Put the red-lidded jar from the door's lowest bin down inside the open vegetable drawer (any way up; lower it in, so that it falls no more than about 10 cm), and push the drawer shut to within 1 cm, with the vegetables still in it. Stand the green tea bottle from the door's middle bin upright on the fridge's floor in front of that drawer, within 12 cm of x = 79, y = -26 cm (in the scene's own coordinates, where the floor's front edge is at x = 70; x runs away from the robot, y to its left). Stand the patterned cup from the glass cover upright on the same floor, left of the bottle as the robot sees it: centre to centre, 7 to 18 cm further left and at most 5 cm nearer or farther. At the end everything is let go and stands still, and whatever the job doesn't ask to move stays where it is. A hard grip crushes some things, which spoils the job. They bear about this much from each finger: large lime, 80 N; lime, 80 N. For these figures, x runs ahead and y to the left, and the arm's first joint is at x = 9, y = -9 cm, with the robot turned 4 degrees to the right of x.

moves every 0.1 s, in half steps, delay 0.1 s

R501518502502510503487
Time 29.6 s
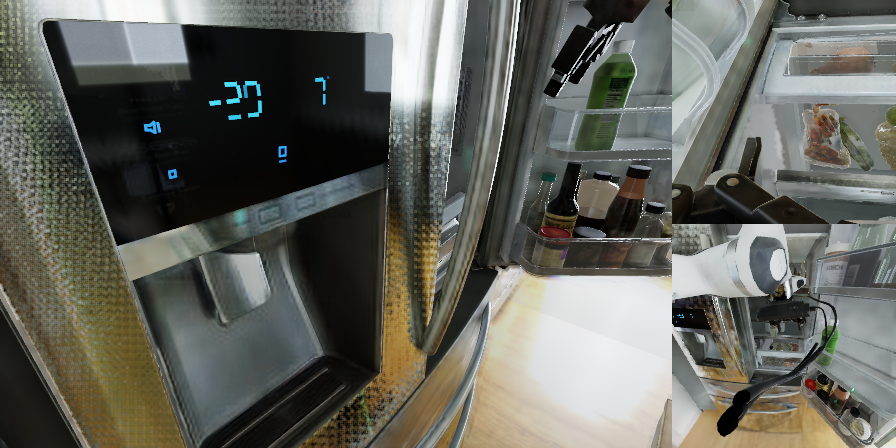C525 R597515406486591539425516435088e663490280

R505536504504520505487
R509560506509534508490
R516576505512544509500
R523586500516550511500
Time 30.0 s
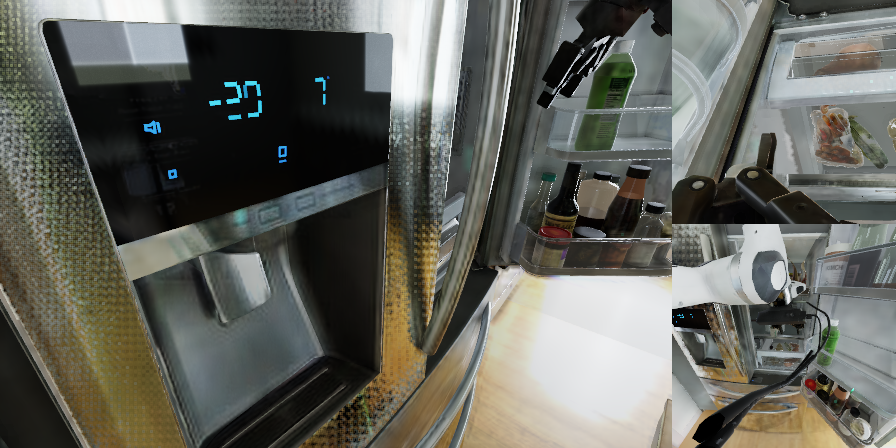C525 R596522408488590542417514446075e663490278

R525588496517552509500
R528588494519554511500
R528586494519554511500
R529586495519554511500
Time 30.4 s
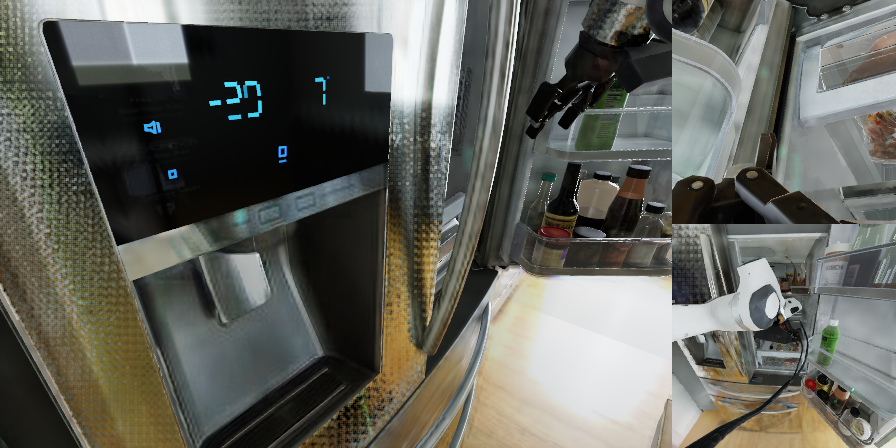C525 R597536409495586550405511470075e660491273

R530586497517554512500
R531584501519554511500
R532582503517554509500
R536580508519554508500
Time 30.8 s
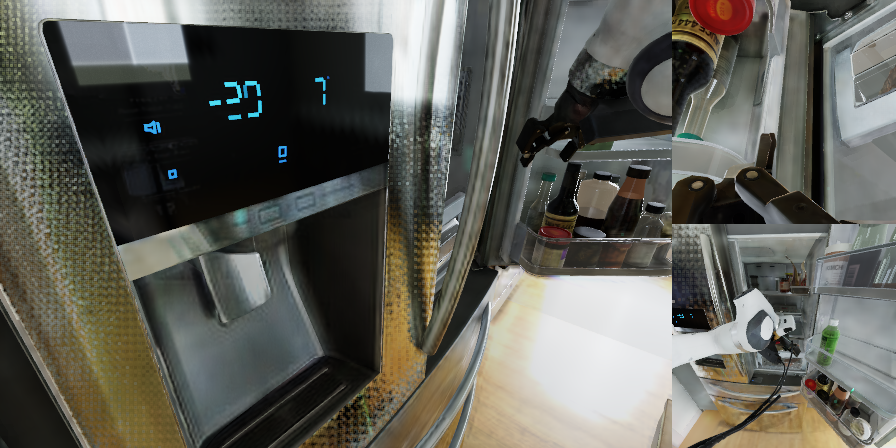C525 R599549410503583555400507494075e656492269

R540578512518556507500
R544576522518556504500
R546576528517554502500
R551574537517554499500
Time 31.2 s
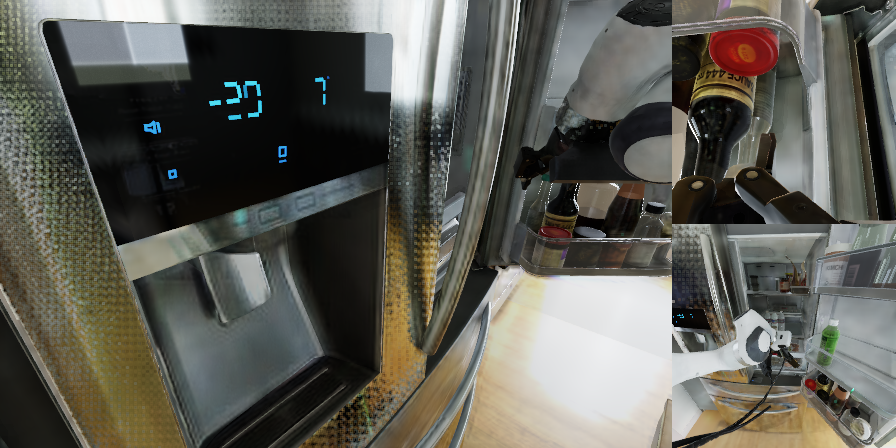C525 R605563411518579559403503526075e646492269

R554572541516554498500
R540550535512538499500
R538544536510534497500
R538534539510532497500
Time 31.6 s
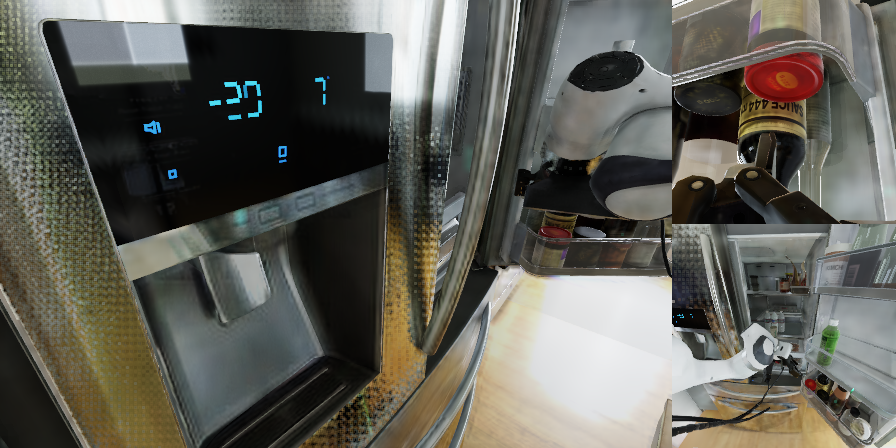C525 R612574415532576557412502547075e638491274

R536530540512532496500
R526518533508524497500
R523516530506522495500
R521510527506520495500
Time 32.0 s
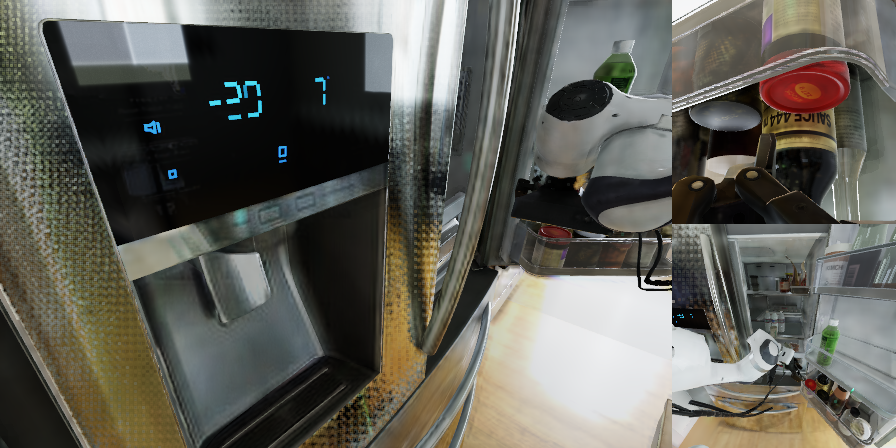C525 R616579419539573556419500558075e634490280

R522508526505520494500
R520508523504518495500
R519506521504516495500
R519504521504514495500
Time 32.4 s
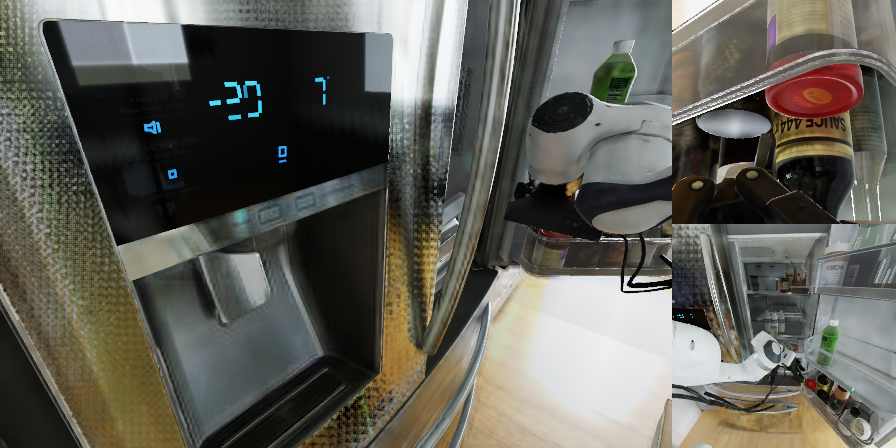C525 R619581420544572554423499564075e632489284

R517502519504514495500
R517502519504514495500
R515500516504512495500
R511496514504508495500
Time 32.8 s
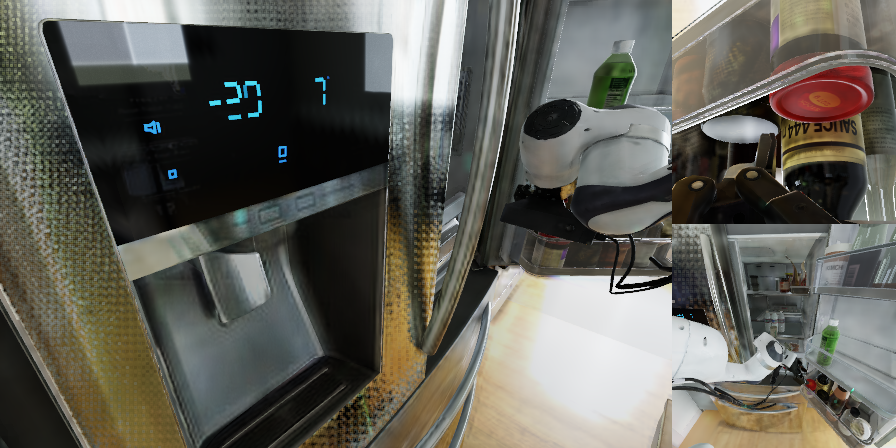C525 R621584422548571552427499568075e632489288

R507494512502506496500
R507490510502506496500
R507488510502504496500
R506488508501504494500
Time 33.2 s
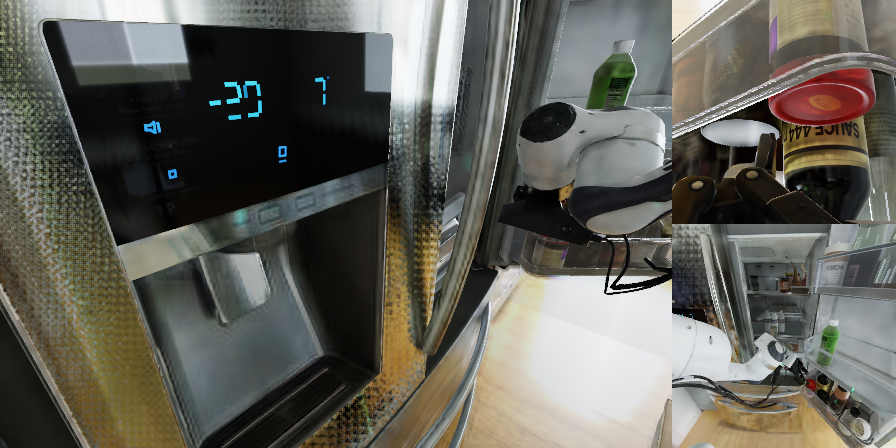C525 R621584423549571552428499569075e632489289

R505492506
R502496506
hold
hold
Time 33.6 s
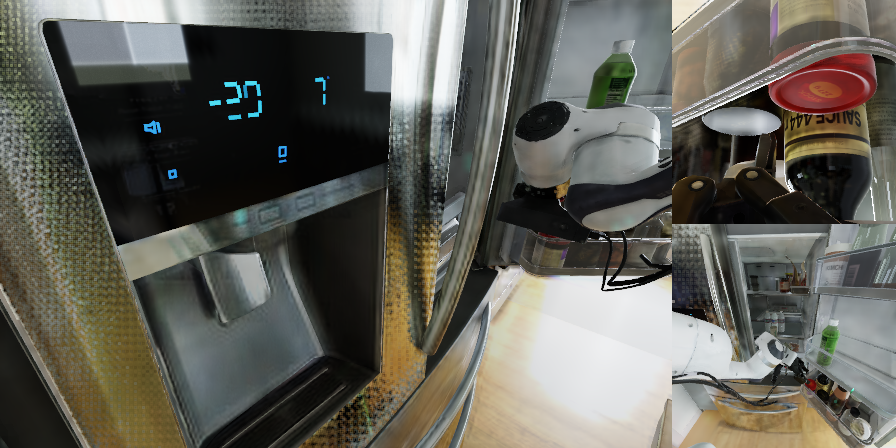C525 R621583424551569551429500570075e632489290

hold
hold
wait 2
R510504500500488500500
R517506502500478500500
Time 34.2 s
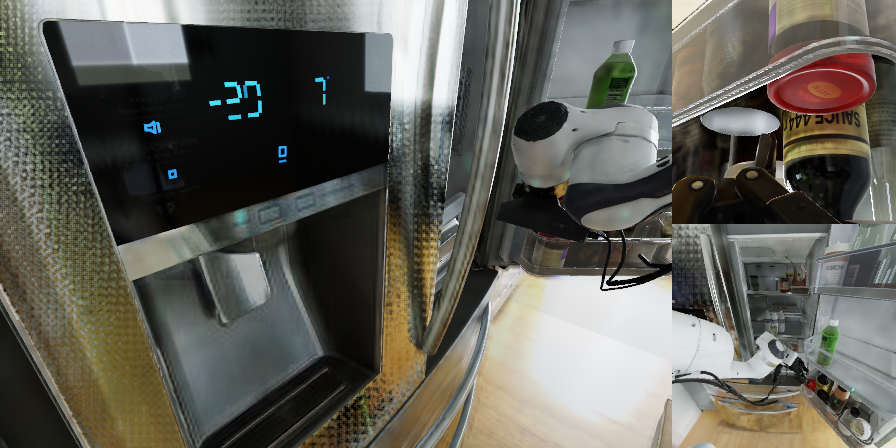C525 R622583424551569551429500570075e632489291

R526514505501468502500
R535518503501462502500
R536522505500470500500
R532524506500480500500
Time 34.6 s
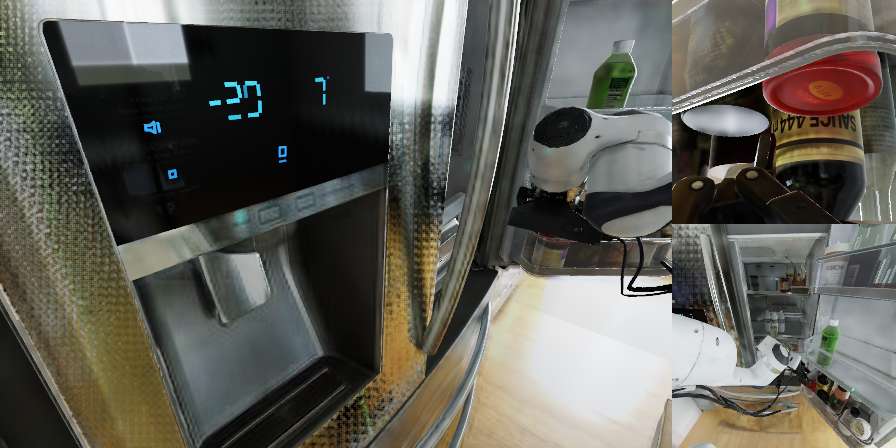C525 R624585427544569557421500561075e633488291

R520522507500488500500
R512520509500492503500
R504524505501494504500
R498526504501494504500
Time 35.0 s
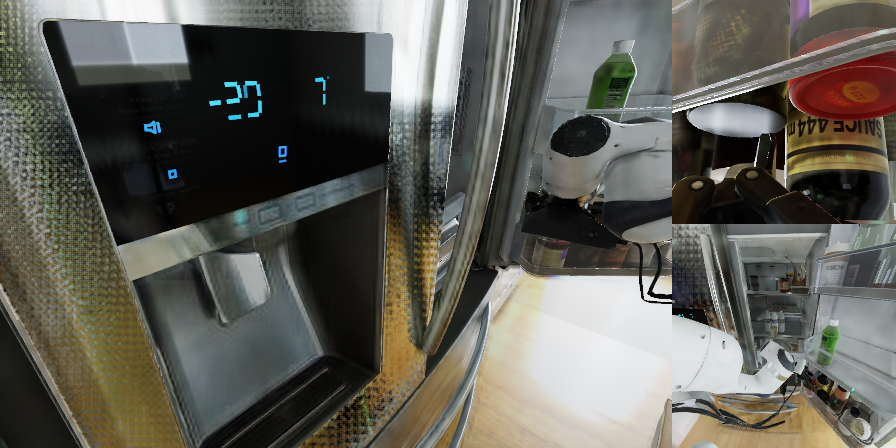C525 R629588429543569559418502557075e633488292

R494528502501496504500
R492528499499496506500
R490526497500496507500
R492524499500496507500
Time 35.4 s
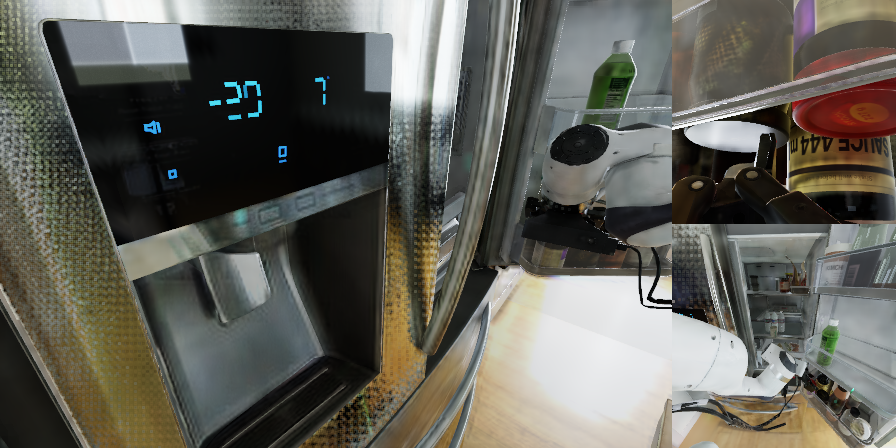C525 R629591429542569559418502557075e633488295

R492520499499496506500
R493516498499496506500
R490512497501496504500
R492508499501496504500
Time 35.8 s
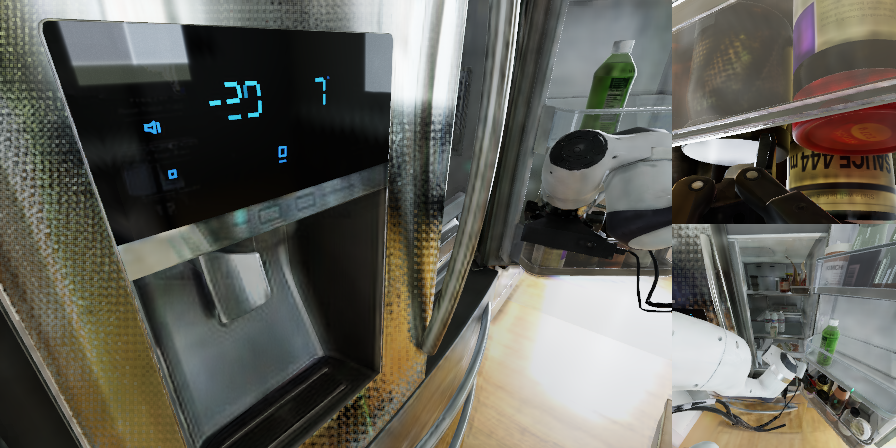C525 R630593429542569559418502557075e634488296

R490506497501496504500
R492504499501496504500
R493504498501496504500
R495502496
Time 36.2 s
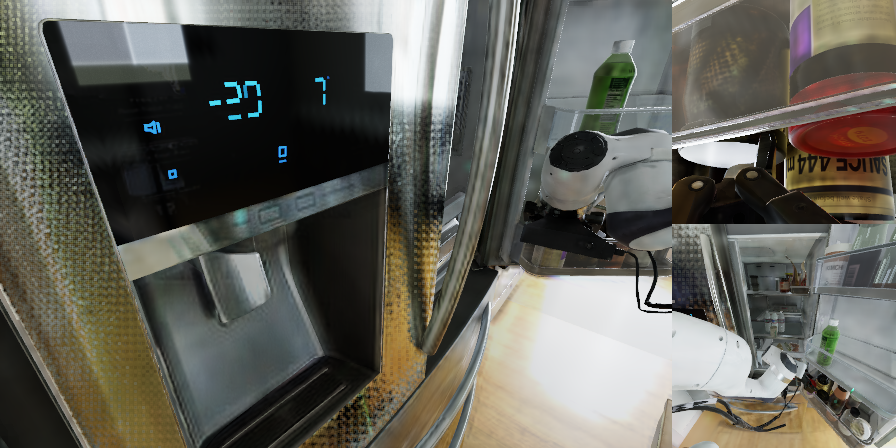C525 R629593429541569560417501556075e634488296

R498502497500498503460
R499502496500498503460
R495488496500500500460
R490476500500500500460
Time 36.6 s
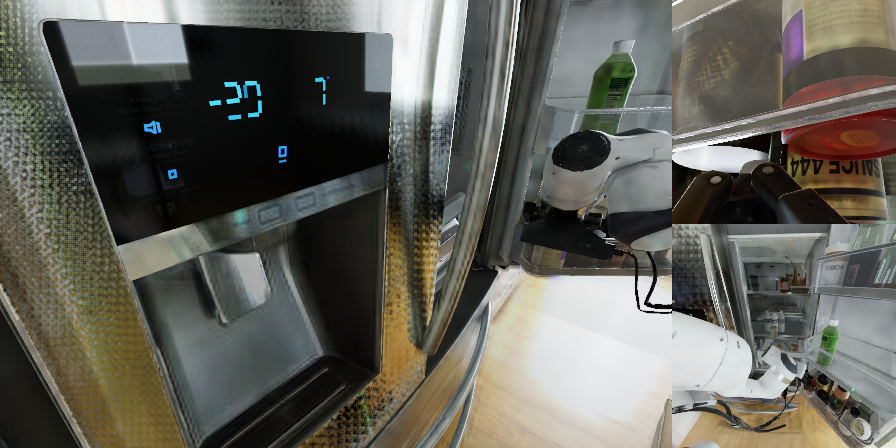C525 R628593429540569560417500555063e634488296

R483462501500500500460
R477448503500500500460
R478432504
R484420505505500496490
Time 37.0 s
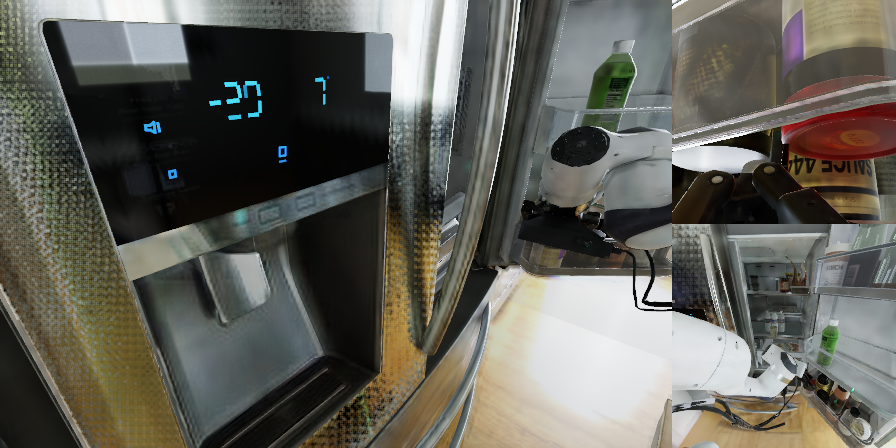C525 R626592429538571559417499555063e633488295

R494430502504500495490
R500444500504500495490
R503458498502502493490
R505468496501502494490
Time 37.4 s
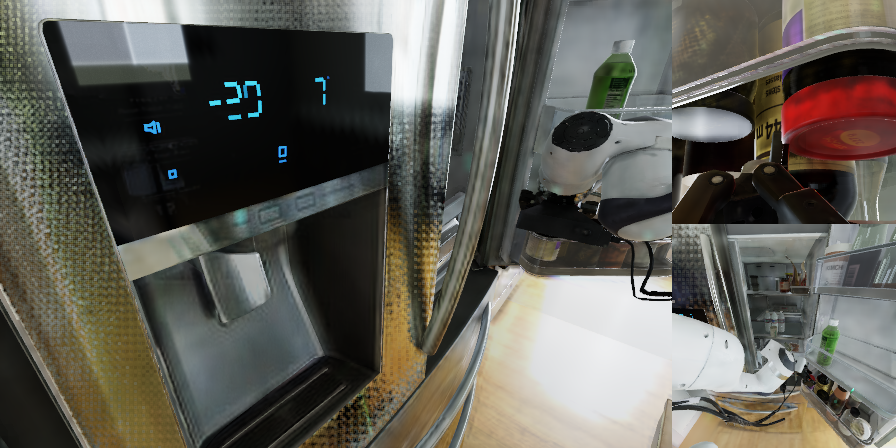C525 R624587430537570561416497554063e633488292

R505472496501502494490
R505472496501502494490
R503474498
R502478499
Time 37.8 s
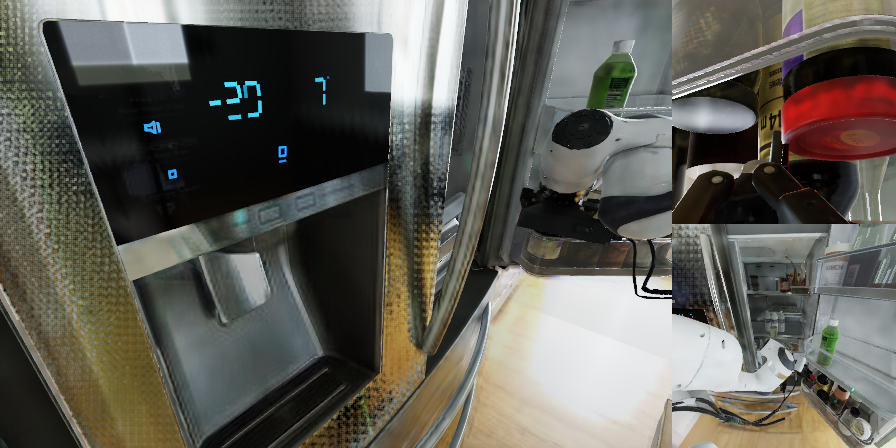C525 R625585430539569561416499555063e633488291

R500486500
R500496500
hold
R501506502
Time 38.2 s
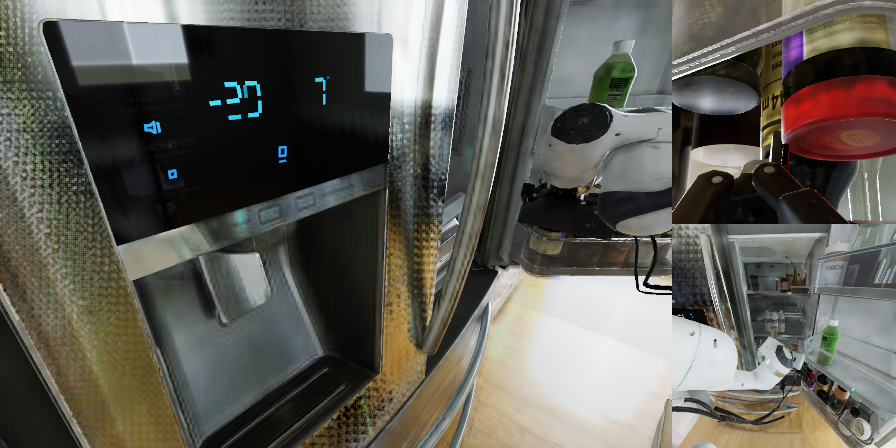C525 R625582429540568561417499555063e633488289

R501506502
R500506503
R498506501
R498506501
R498506501
R498504501
R498504501
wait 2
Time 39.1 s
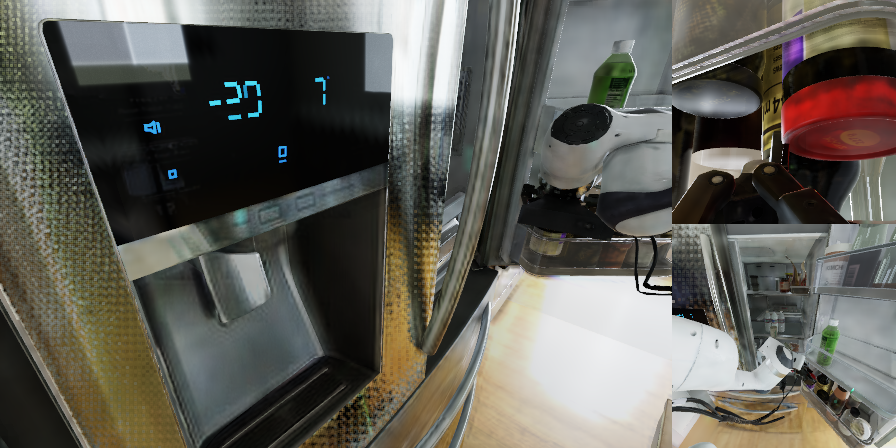C525 R625583429540569561417499555063e633488290

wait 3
R496480498506500495490
R495462494511500491490
R491444489520500487490
R493428480527502482490
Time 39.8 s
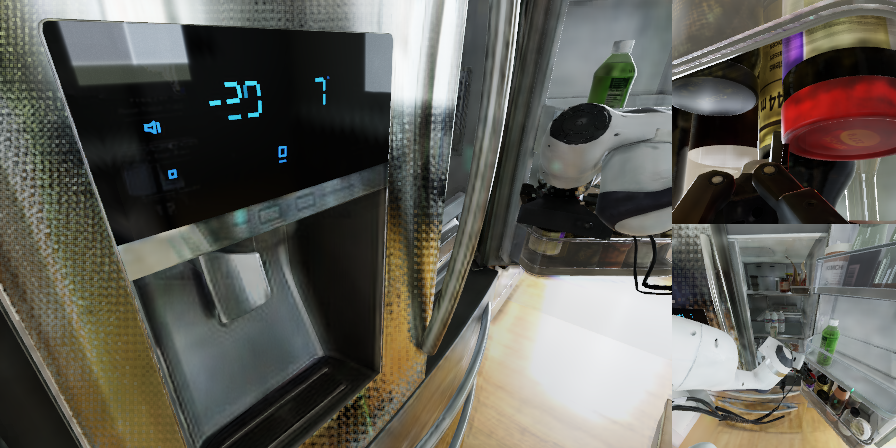C525 R624581430540567563416500554063e632489288

R492416473534502479490
R493412465539502478490
R492414456540502477490
R484416449542502476490
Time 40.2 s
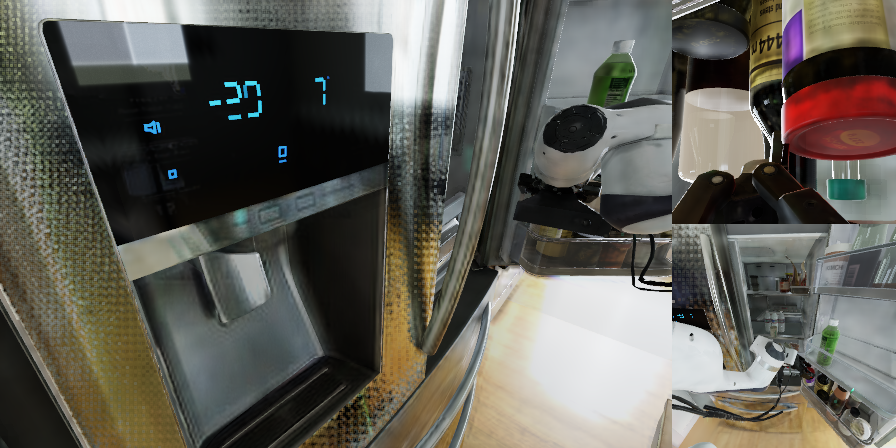C525 R621570428546553571416500554063e629491280

R464424447530498480490
R450434448518492484490
R457450457511492489490
R451462475498484494490
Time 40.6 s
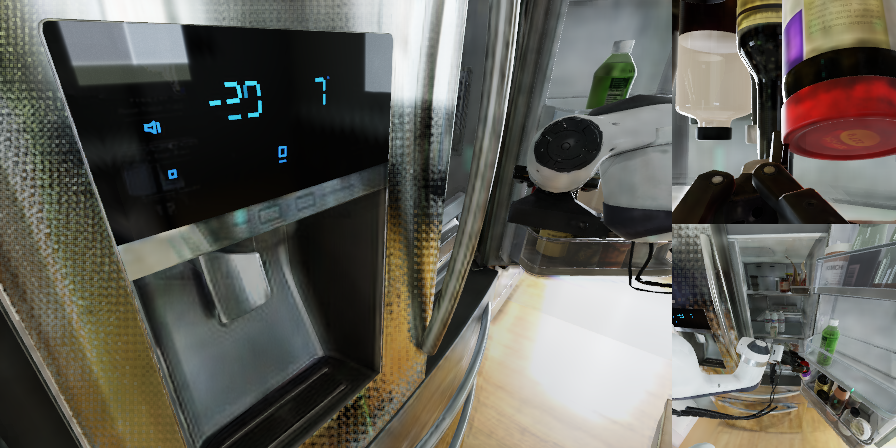C525 R612561422546541579414500550063e627494271

R441472492486476498490
R450478500486476501490
R437476513481470505490
R425480520478466507490
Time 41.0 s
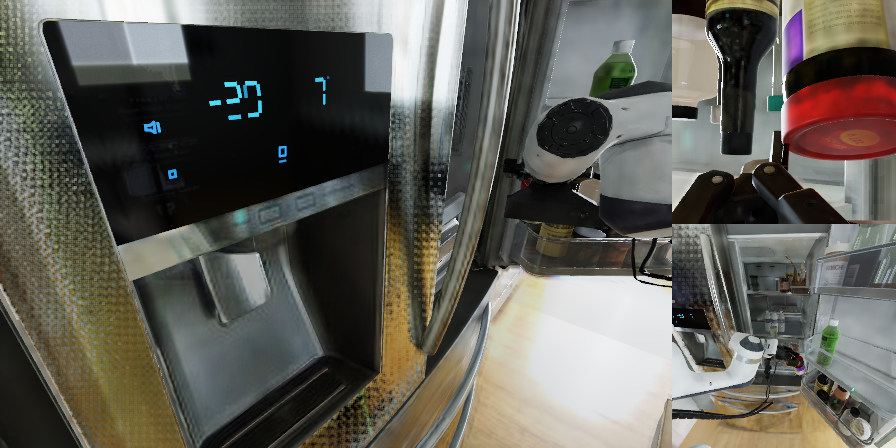C525 R604556421538545581409504541063e631494268

R432486519479470506490
R423486524478468507490
R415488524475466507490
R424490523478470507490
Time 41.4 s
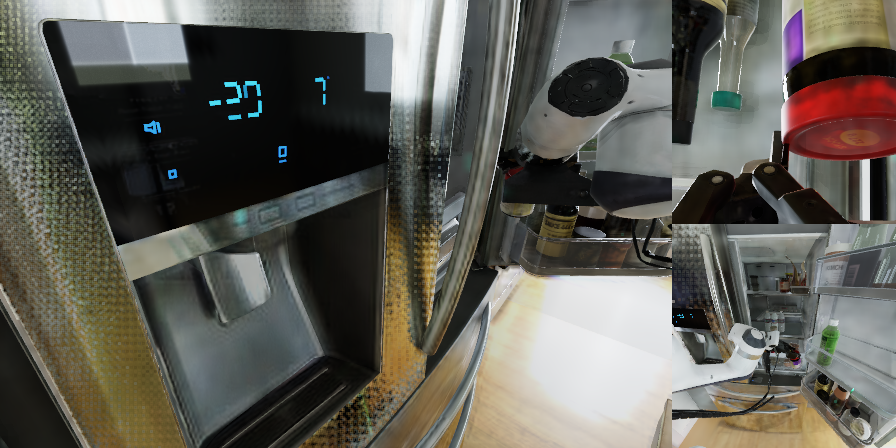C525 R596554423526553580404505528063e635492271

R418488525478466507490
R411488528476464508490
R424492526480468507490
R417490530479466506490
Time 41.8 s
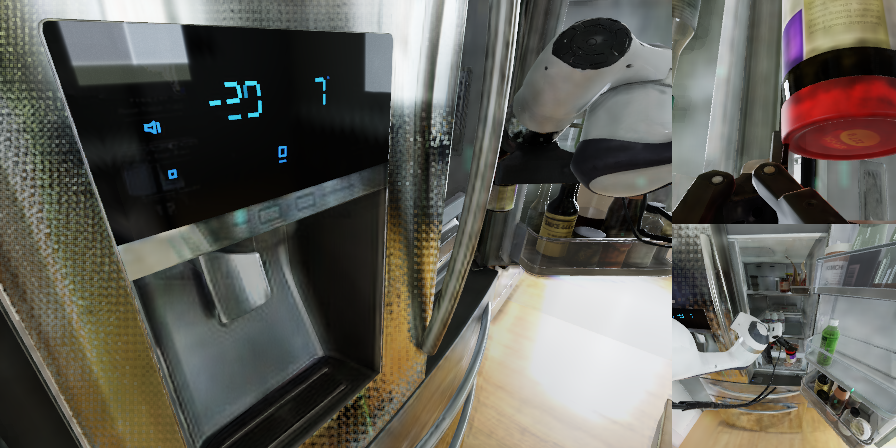C525 R585551425513563577401505512063e639490278

R412492532478462504490
R423494528481468505490
R417494533481464505490
R411496538481460502490
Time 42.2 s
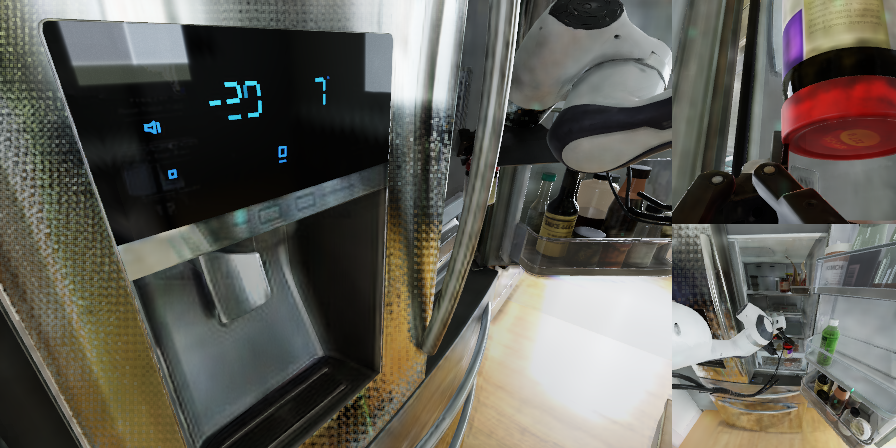C525 R573550428498572570400504494063e641488288

R427496533484468502490
R421498538486464501490
R416500542483460498490
R431500535486468498490
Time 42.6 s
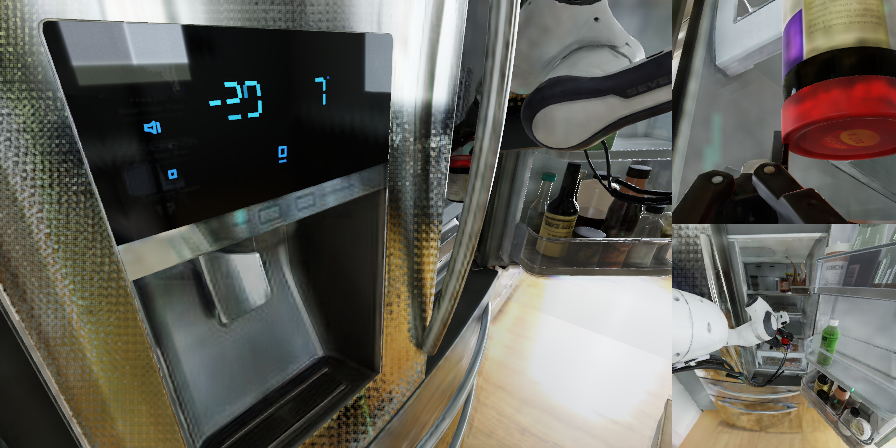C525 R562549432486577562403503474063e641487297

R425502540485466497490
R420504544485462494490
R437504533488470497490
R431504538486466495490
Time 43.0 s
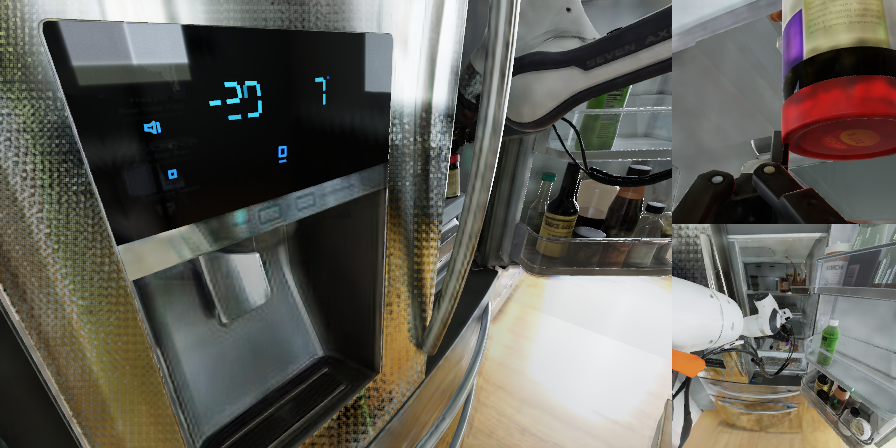C525 R554549435478581555409503459063e638488305

R424506543485462494490
R412512547484456492490
R404518553482452493490
R424518546486464495490
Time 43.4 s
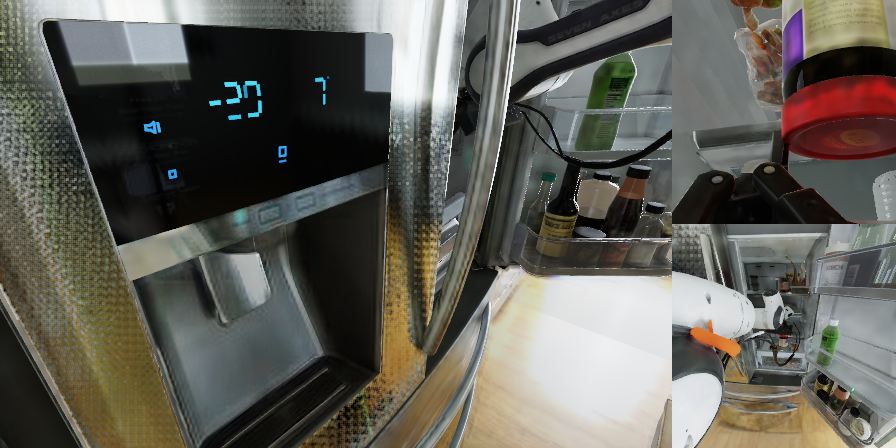C525 R542550440471586542421503439063e633491316

R436540544488472497490
R444560538490478497490
R444576533490480497490
R455560524492486499490
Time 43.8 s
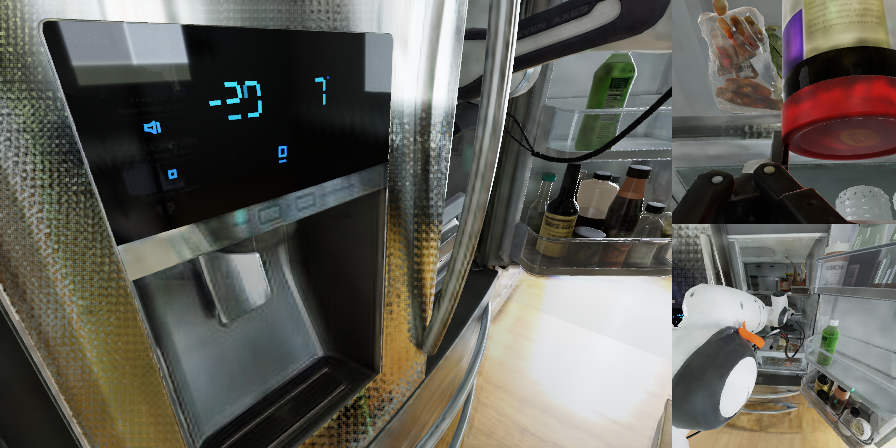C525 R535558445468588534430502429063e628495327

R466566518494492499490
R474570515497496502490
R480580513
R481566512
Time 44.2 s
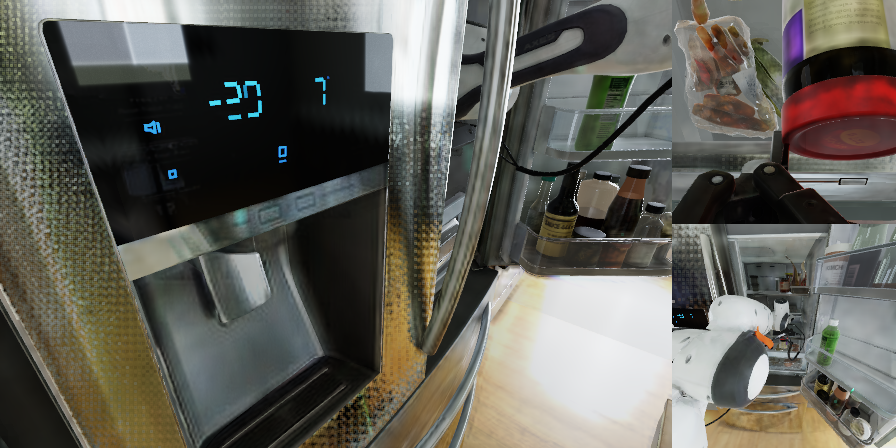C525 R532567447468590530433501426063e625498332

R483574513
R483580513
R481590515
R486568511
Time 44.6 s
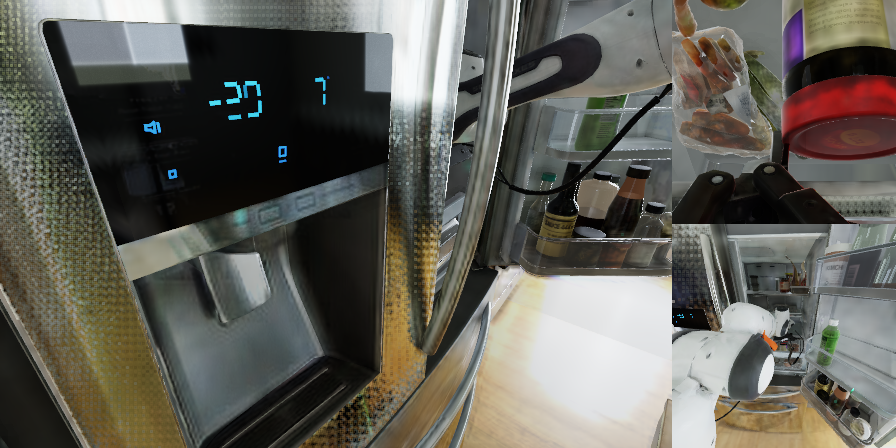C525 R529580449467590529433500426063e623502337

R481570517
R477566523
R475564527
R479548526
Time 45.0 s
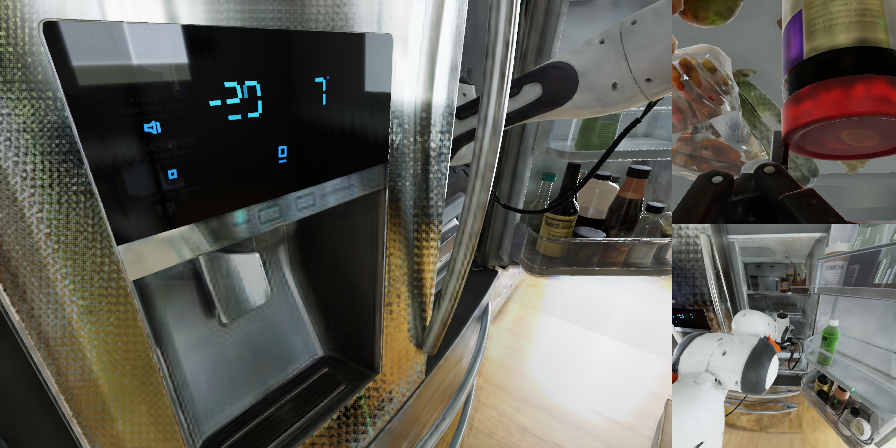C525 R527589450466590529433498426063e621505341

R479542529
R479534529
R481532527
R482530526
